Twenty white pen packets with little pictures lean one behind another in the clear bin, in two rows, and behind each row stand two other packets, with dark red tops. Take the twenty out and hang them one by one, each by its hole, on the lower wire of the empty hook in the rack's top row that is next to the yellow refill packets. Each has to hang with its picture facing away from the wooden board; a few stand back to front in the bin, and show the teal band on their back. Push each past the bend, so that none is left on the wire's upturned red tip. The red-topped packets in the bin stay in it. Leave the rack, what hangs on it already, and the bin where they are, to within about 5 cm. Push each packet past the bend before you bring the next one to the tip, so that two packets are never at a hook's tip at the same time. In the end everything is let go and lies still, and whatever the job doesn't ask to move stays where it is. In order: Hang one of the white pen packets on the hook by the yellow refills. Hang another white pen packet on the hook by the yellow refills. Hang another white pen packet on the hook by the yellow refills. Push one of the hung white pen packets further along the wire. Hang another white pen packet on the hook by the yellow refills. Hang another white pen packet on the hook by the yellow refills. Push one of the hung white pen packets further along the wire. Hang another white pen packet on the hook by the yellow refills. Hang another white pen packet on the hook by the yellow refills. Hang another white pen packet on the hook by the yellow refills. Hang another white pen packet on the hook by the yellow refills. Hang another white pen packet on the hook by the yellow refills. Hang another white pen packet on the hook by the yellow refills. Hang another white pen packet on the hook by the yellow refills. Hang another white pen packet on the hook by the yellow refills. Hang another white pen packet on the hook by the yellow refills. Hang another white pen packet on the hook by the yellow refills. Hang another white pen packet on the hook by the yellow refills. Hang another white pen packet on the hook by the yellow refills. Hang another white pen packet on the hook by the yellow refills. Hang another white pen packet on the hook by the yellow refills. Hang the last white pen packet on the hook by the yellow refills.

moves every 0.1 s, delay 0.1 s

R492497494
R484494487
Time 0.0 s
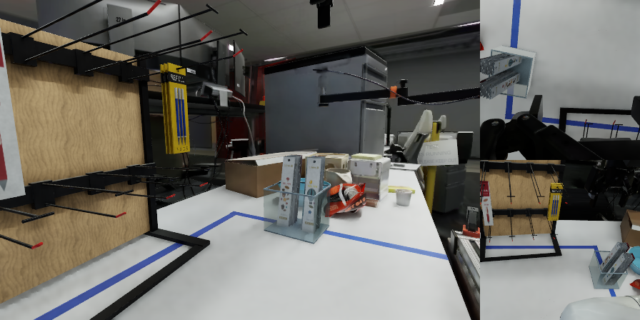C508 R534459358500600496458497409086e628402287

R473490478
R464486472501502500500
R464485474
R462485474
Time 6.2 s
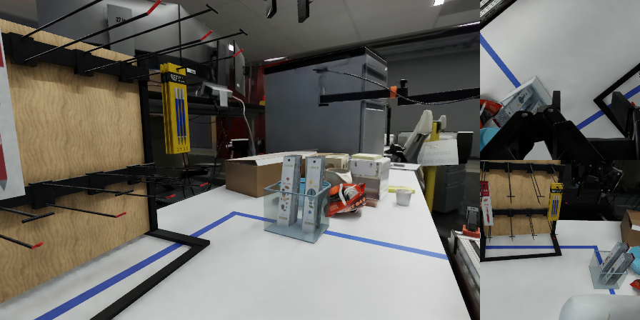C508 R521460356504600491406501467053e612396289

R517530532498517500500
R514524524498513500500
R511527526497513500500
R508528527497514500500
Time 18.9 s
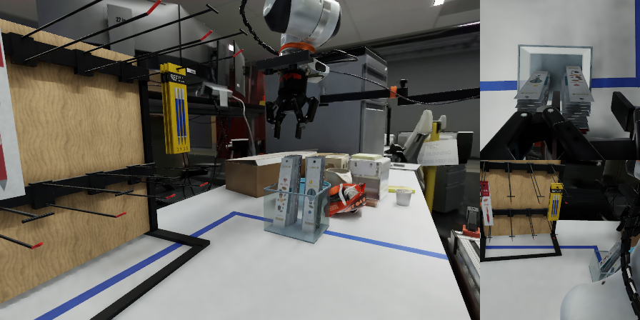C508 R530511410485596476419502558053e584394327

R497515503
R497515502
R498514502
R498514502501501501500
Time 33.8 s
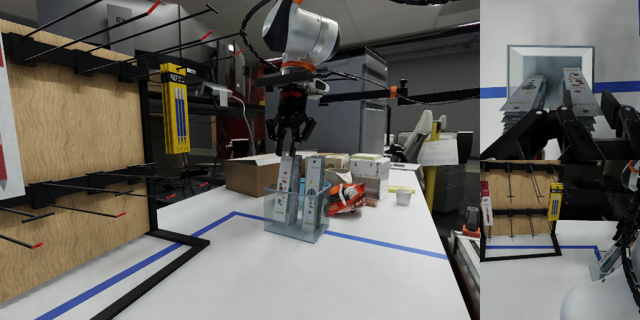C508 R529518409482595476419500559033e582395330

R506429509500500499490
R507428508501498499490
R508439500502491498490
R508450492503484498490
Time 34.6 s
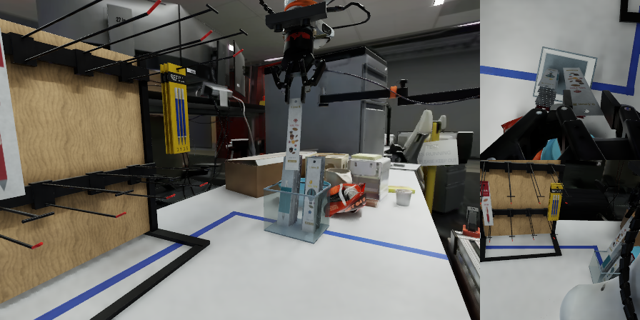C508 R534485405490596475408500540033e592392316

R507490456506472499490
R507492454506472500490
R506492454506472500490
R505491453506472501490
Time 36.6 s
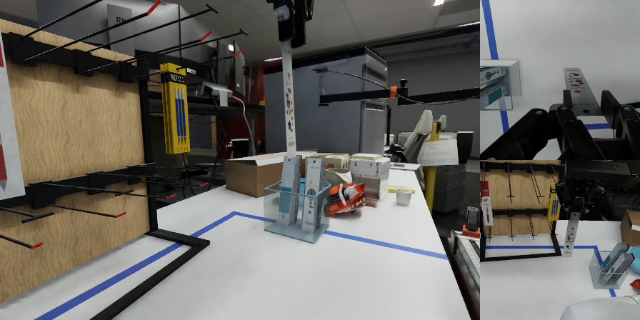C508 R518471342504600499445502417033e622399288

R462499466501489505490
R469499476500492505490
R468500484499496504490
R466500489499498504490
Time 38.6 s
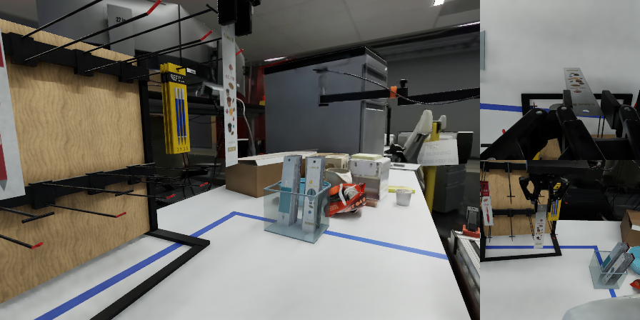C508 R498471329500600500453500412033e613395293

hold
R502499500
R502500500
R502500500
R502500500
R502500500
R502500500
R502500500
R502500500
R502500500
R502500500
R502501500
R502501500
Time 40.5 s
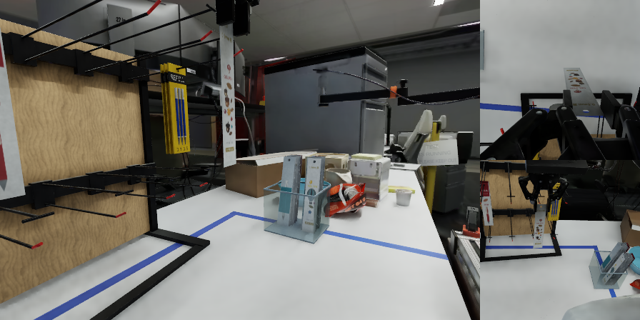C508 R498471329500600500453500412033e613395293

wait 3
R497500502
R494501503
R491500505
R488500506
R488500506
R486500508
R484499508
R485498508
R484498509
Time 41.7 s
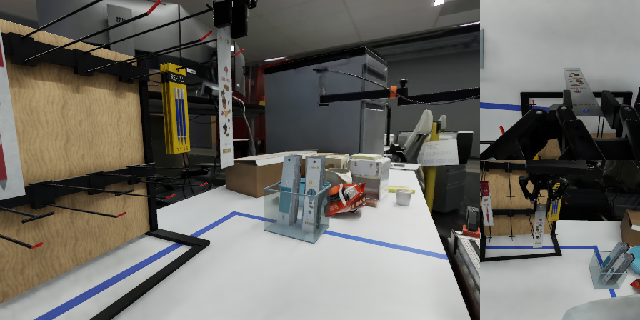C508 R497472330499600500453499412033e612394294

R483498509
R484498509
R486498508
R488498507
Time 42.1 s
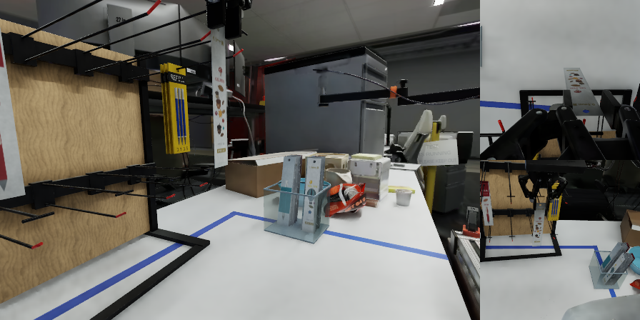C508 R495472331499600499453499412033e610394294

R490498507
R490498506
R492499506
R494500505
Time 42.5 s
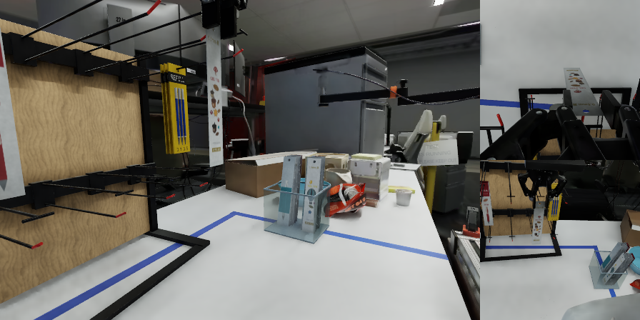C508 R493471331499600499453498412033e608393295

R497500504
R498499503
R500498501
R501498500
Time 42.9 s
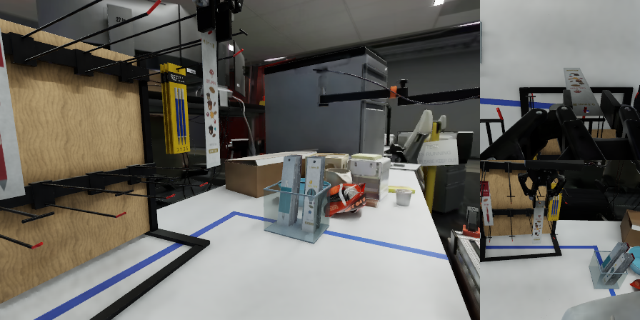C508 R492472332500600499453499412033e606393296

R501498500
R501498500
R501498500
R501498500
R501498500
R495502503
R489506506
R480506511
R472506515
R468505516
R465503517
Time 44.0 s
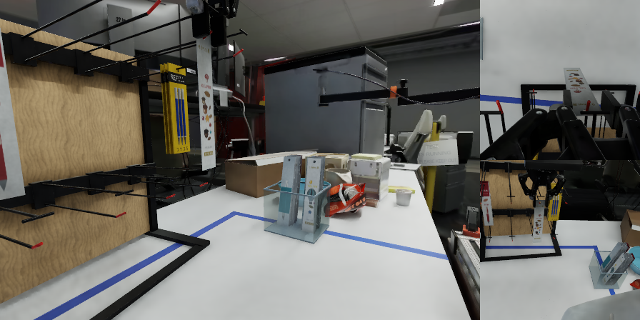C508 R488473335500600500453500412033e603392298

R473502512
R482501507
R490501503
R494501501
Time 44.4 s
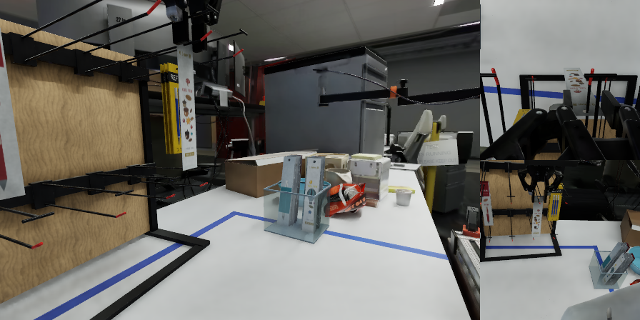C508 R483473338499600500453500412033e597391301

R496501500500500499520
R497501500500500499520
R497501500499500499520
R499502499499500499514
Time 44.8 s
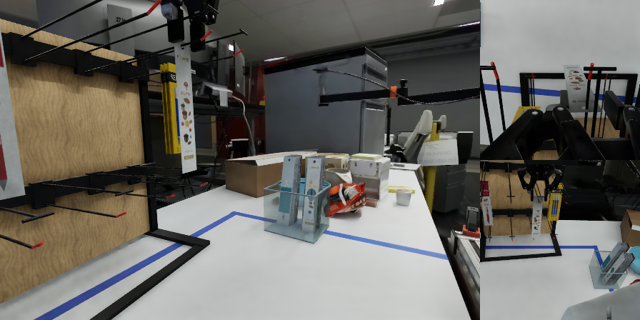C508 R481472338498600501454500411047e596391301

R502506499499500498506
R503507498
R513505493
R522502488
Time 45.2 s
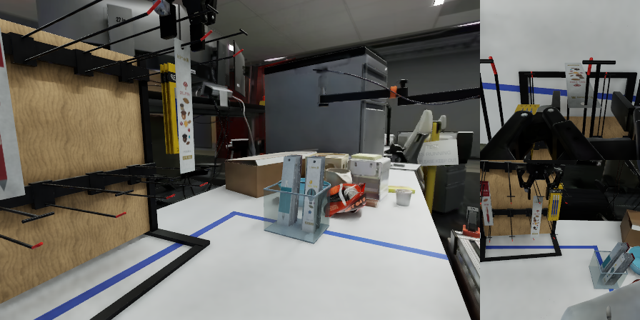C508 R481473338499600500454500411053e596391301

R536499482
R547498476
R549497474
R554498474499505501500
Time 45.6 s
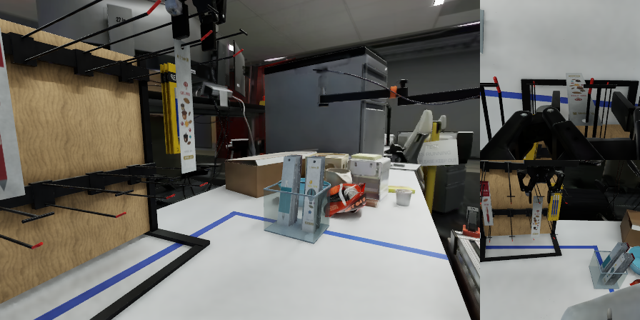C508 R487473336502600501454501411053e600392299

R557500475498509501500
R552502478498511501500
R553505485497515501500
R554508492497520501500
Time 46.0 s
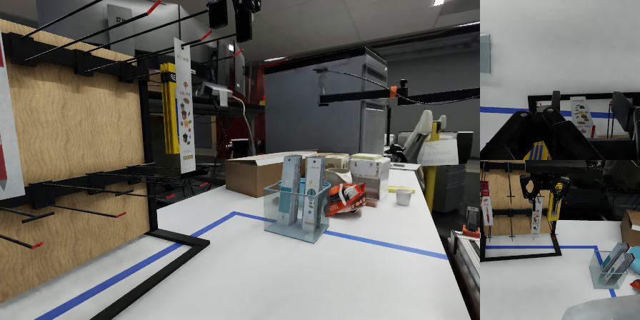C508 R501473331503600501446503416053e612395292

R546509495497517501500
R545511504496519501500
R545514509496521501500
R538513508496518501500
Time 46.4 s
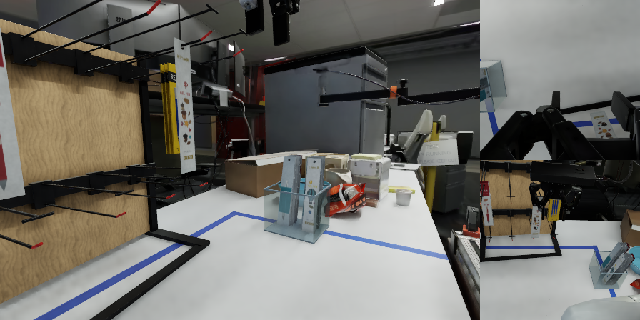C508 R511474333504600500433503425053e619398288

R537515512496519501500
R536516515495521501500
R531514512496518501500
R531515517495519501500
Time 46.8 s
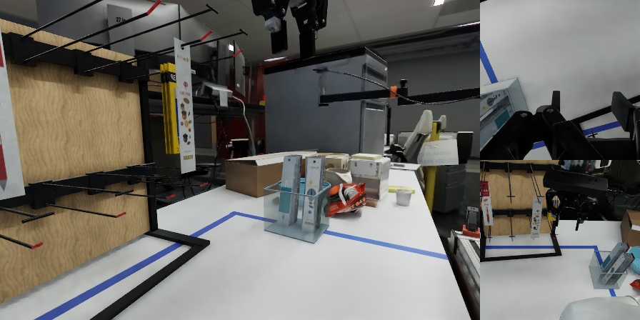C508 R521479340505600497419503441053e622400283

R531516520496520501500
R526514516496517501500
R525516521497519501500
R524517525497521501500
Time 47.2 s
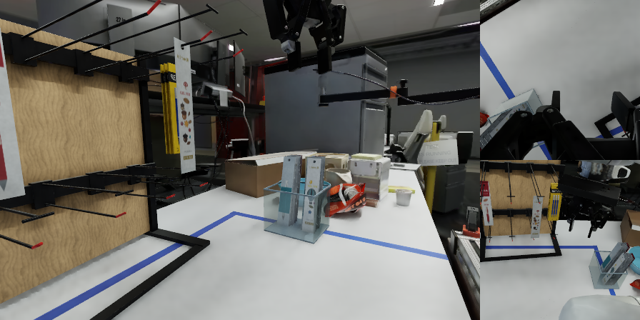C508 R527482346505600493411502455053e621401281

R519516522498517502500
R517518528498518502500
R515520533498520501500
R512518529499517501500
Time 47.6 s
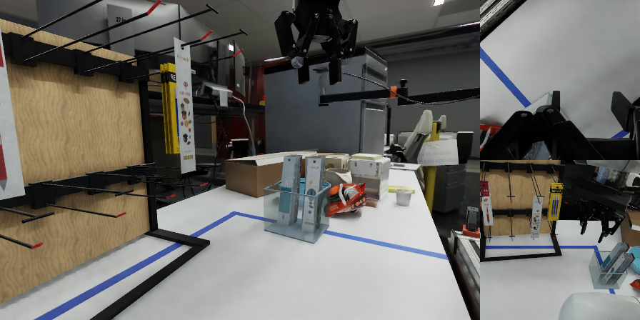C508 R534486355504599490403501475053e617400281

R511519532498518501500
R510520535498520501500
R508517530498517501500
R506517534498519501500
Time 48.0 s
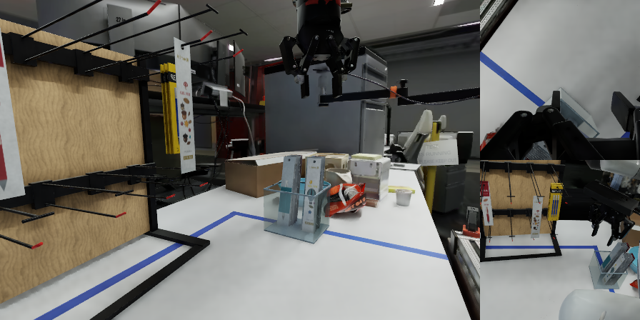C508 R537490365501599487400501493053e612397284

R504516538498520501500
R502513533498517501500
R502514536497519501500
R502516539497521501500
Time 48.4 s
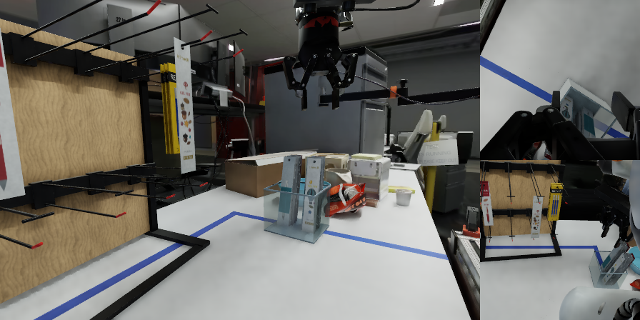C508 R539494373499599486400501509053e607395289

R500513533497518501500
R500518534497519502500
R500522535497521503500
R498519528497518503500
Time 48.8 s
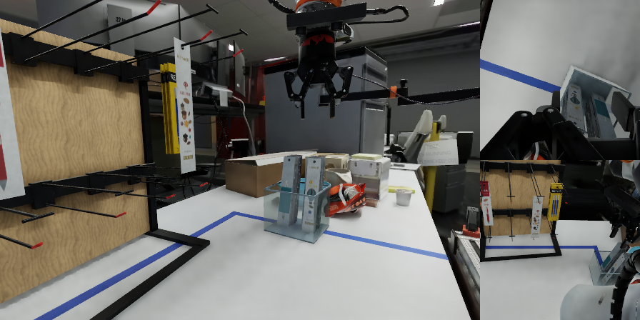C508 R541499384497599485404502527053e601392297

R499524526497519503500
R498526524497519503500
R498526521497518503500
R498526516497515503500
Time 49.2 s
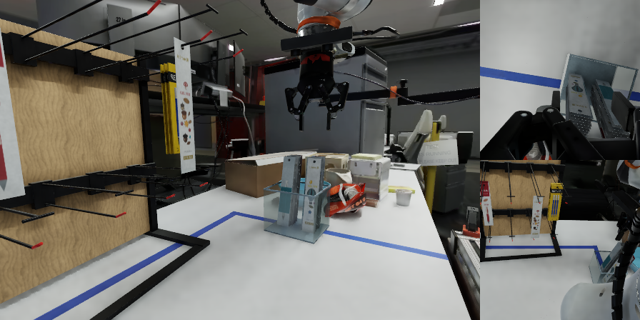C508 R543507393494598483411502545053e596391305

R498523512498512503500
R497520508499510503500
R497516505499508503500
R497513503500507503500
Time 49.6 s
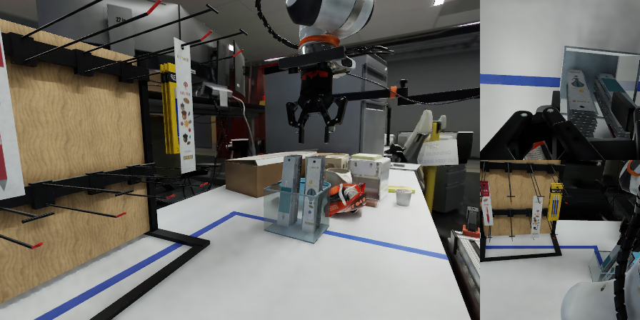C508 R543513396492598482415502553053e593391311

R498511502500506503500
R498510502500506503500
R499510501500506503500
R499510501500506503500
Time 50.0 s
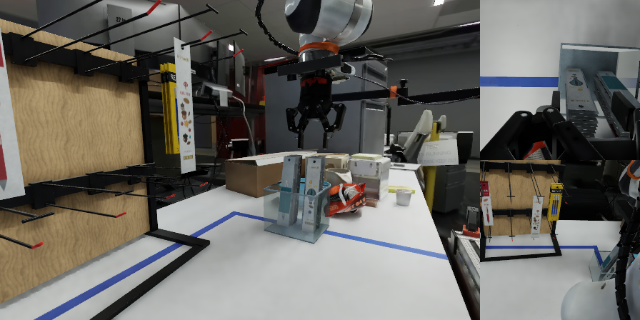C508 R543516397491598483417502556053e592391314

R499508500500505503500
R499506498500504503500
R499503497500504503500
R499502497500503503500
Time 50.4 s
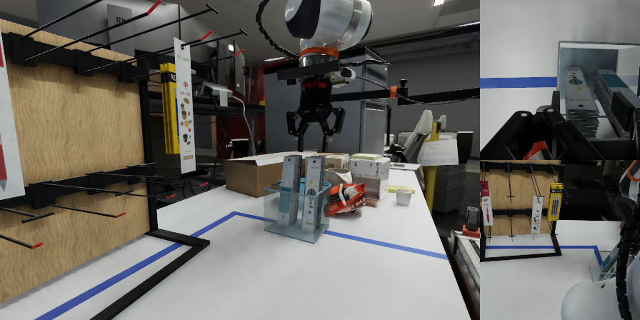C508 R543518398491598483418502557053e591391315

R499501497500503503500
R499501497500503503500
R500501496500502502500
R500501496
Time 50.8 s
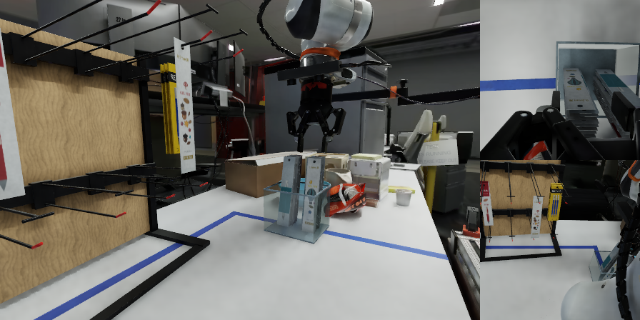C508 R543518398488598482419501559053e591391315

R499500496
R499499497
R499498498
R499497498
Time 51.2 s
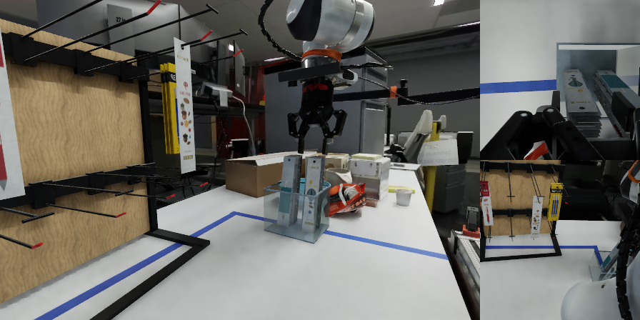C508 R543519398488598482420501560053e591391315

R499497499
R500498499
hold
hold
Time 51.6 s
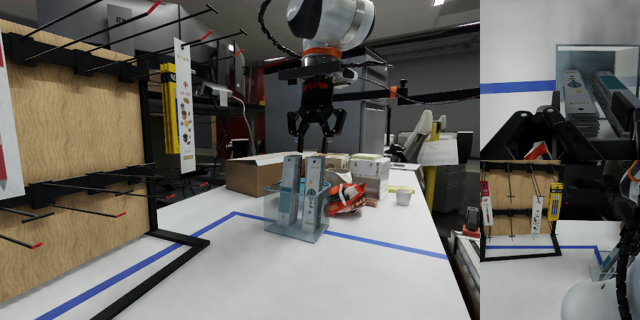C508 R543518397488598483420500559053e592391315

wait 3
R500506500
R500510500
R500513501
R500512502
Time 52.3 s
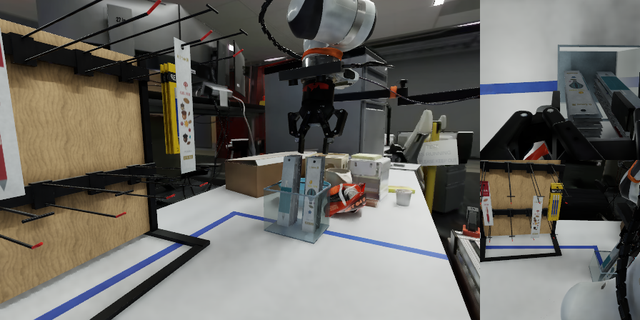C508 R543519397488598483420500559053e592391315

R500512504
R500512505
R500513506
R500514507
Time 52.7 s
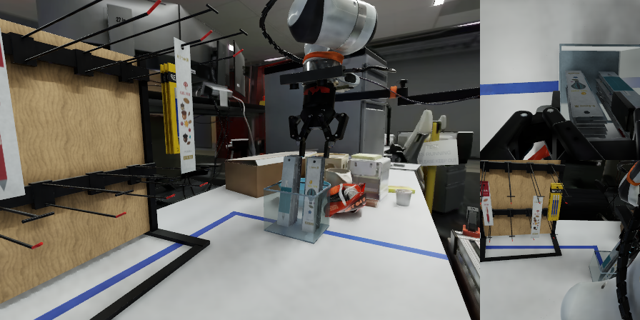C508 R544521397488598483420500559053e591391315

R500513507
R500510506
R499507505
R498505504
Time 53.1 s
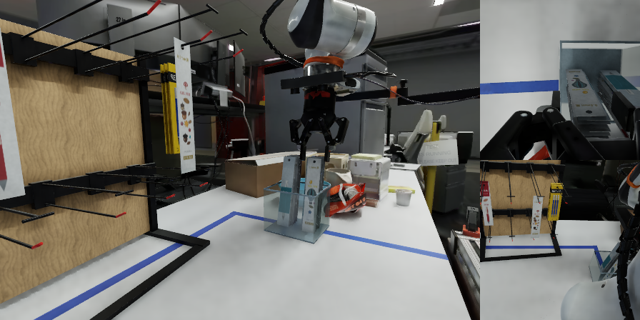C508 R544523397488598483420501559053e590392317

R498504504
R498504504
R498504504
R498503503
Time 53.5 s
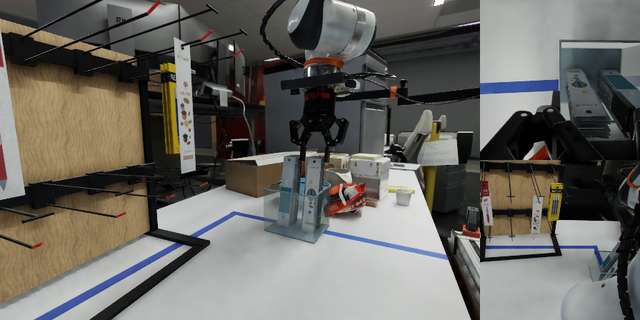C508 R544524398488598483420500559053e590392318

R498502503
R498500503
R498499503
R499498502
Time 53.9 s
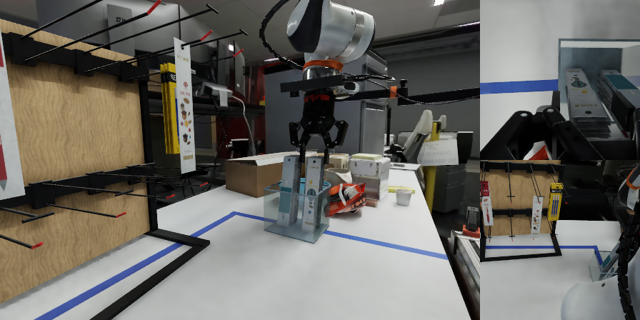C508 R544525398488598483419500559053e589392319

hold
hold
hold
hold
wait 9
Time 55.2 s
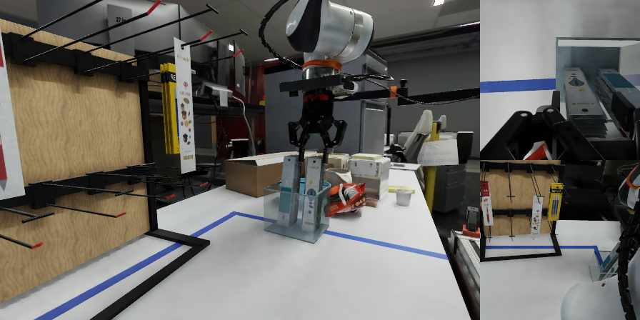C508 R544524399488598483419500559053e589392319

hold
hold
R500500500500500500460
R500500500500500500460
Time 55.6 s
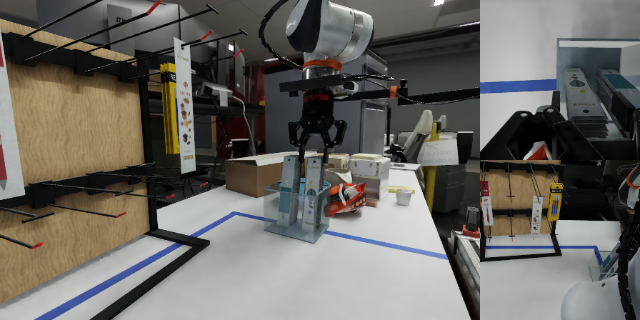C508 R544524398488598483419501559052e589392319

R500500500500500500460
R500500500500500500460
R500500500500500500467
R500500500500500500467
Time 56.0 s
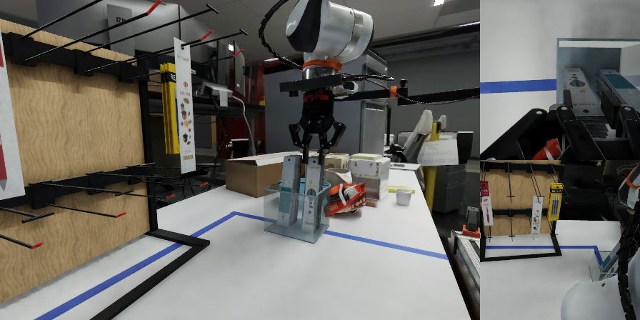C508 R544524398488598483419501559033e589392319

R500500500500500500467
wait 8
R500494499
R500488499
R500474499
R500461500
R502445501
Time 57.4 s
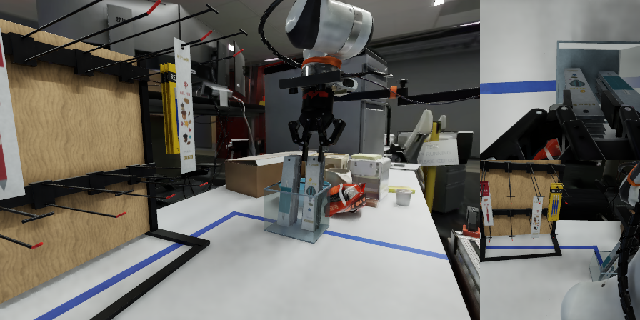C508 R543520398487597481419501558033e591392316

R505433502
R508428501502500498490
R509427500502498498490
R508439494503491497490
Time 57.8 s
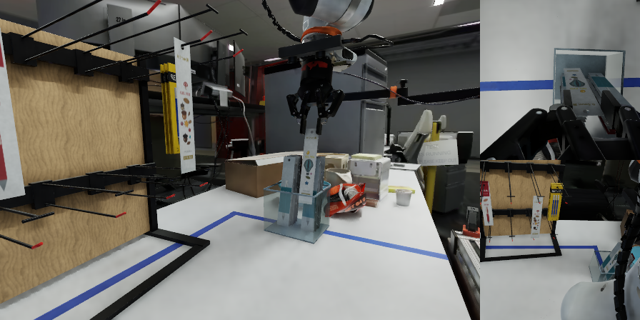C508 R542500398486597481418499557033e595391309

R506451490504485496490
R504464483505479496490
R500472477505475496490
R498478471505474496490
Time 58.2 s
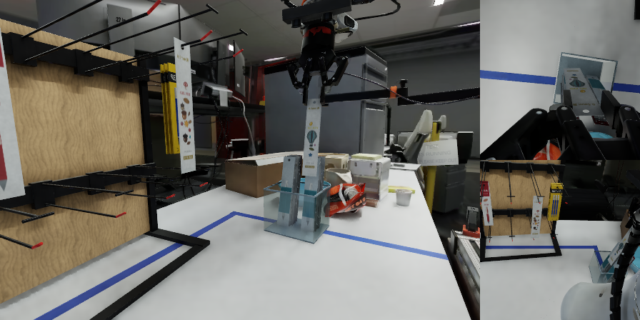C508 R542487394489598481410499544033e599392302

R497482468505474497490
R497485467506473497490
R497489465506473498490
R497492464506473498490
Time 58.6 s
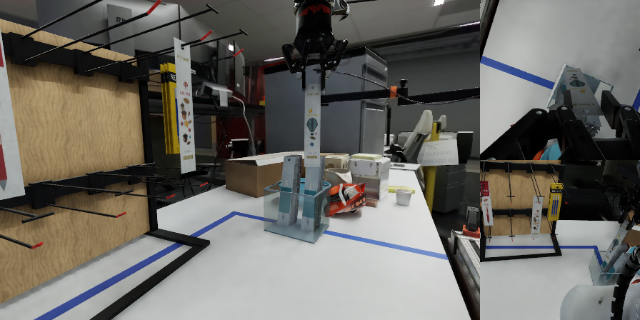C508 R539481385496598482402499519033e603393296

R496493463507473499490
R495494464507473499490
R494494465507473499490
R492495466507473500490
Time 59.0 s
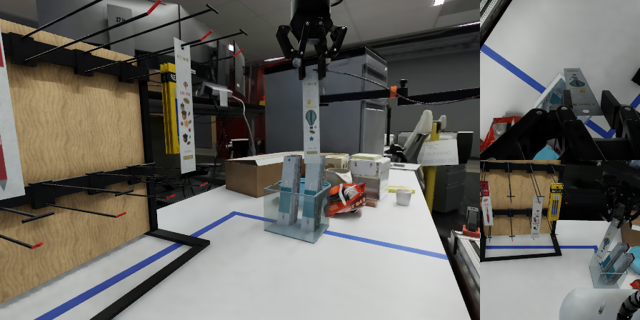C508 R535477372500599485401499488033e609395289

R490495467507473500490
R489496469507473500490
R488496470507473500490
R486497471506473501490
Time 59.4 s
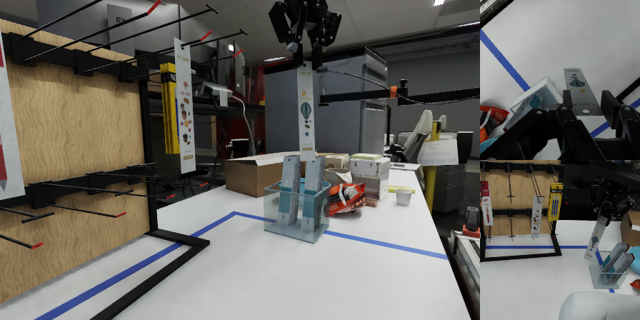C508 R529474361502599489408498461033e614397286

R485497472506474501490
R483497473506474501490
R482497473506473502490
R481498473506473502490
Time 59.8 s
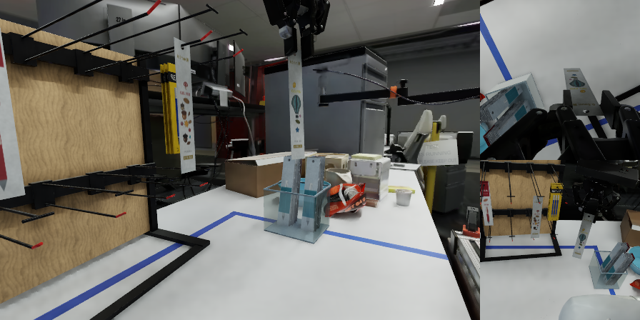C508 R523472352503600493422498438033e618398286

R480498474505473503490
R478498474505473504490
R476498475505474504490
R471498472504479505490
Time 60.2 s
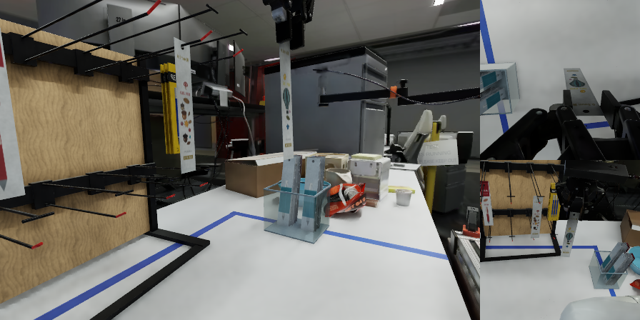C508 R517471342504600496441499419033e620398287

R469499472504485504490
R468499473503490504490
R475499483502494504490
R473500491501497503490
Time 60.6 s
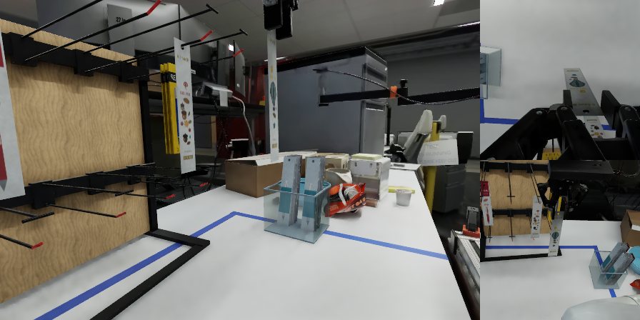C508 R511471332502600499453500412033e621398289

R472501496501500503490
R470502497
R470503497
R472503498
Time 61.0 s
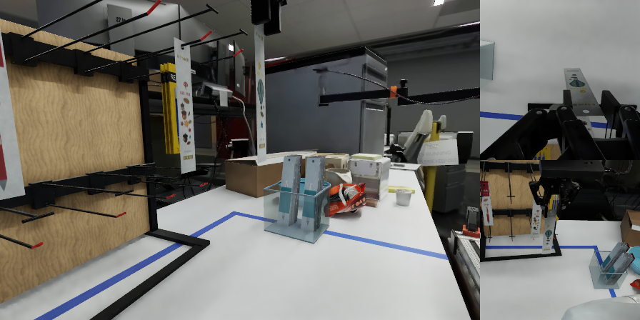C508 R507471330502600499455500411033e619397290

R475502498
R476501498501502502490
R477501498501502503490
R477501498501502503490
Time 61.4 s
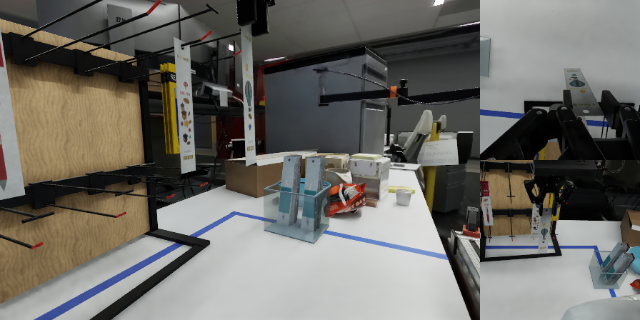C508 R503471329502600499455500411033e616396291

R479501499501502503490
R482501499501502503490
R485501500501502502490
R487501501501502503490
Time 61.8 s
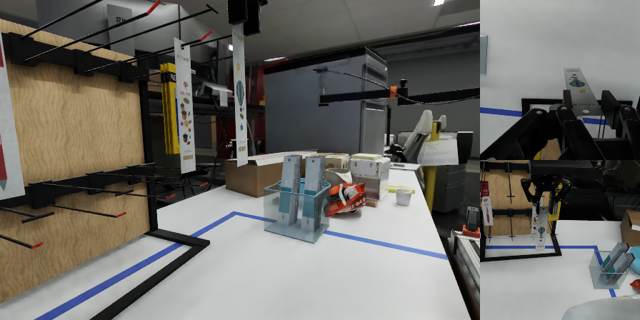C508 R501471329502600499455500411033e614395292

R488501501501502503490
R488501501501502503490
R490501501
R493501501
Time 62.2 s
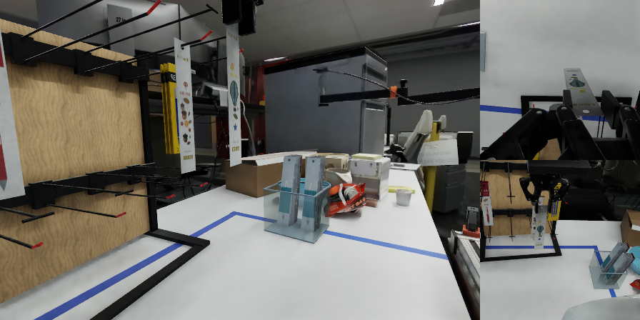C508 R499471329500600500454500411033e613395292

R496501501
hold
hold
hold
